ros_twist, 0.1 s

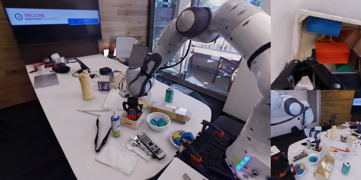R 625 36 52, -2 2 -100, -82 -58 0, 59. Camera 18 530 663, 67 -57 -47, -65 -76 1

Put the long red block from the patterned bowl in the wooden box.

twist: {linear: {x: 0.000, y: 0.000, z: 0.000}, angular: {x: 0.00, y: 0.00, z: 0.00}}
gripper: {position: 0.019}
